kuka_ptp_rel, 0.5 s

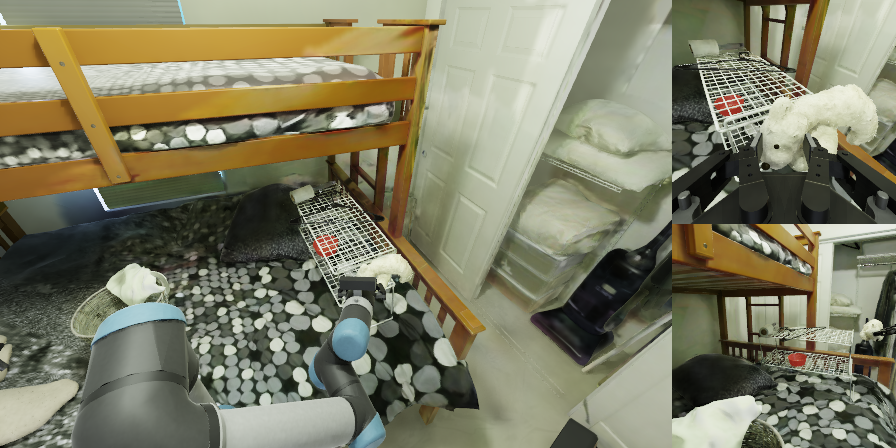R joints -215 -91 131 -188 -43 -33, 581 -20 416, 89 27 -37, 34 -93 13, 45. Camera 29 -232 1075, 70 40 -60, 49 -87 0

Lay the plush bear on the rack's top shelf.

PTP_REL {A1 15.18, A2 8.67, A3 -11.57, A4 -5.91, A5 -8.75, A6 11.20}
GRIP(5.7)
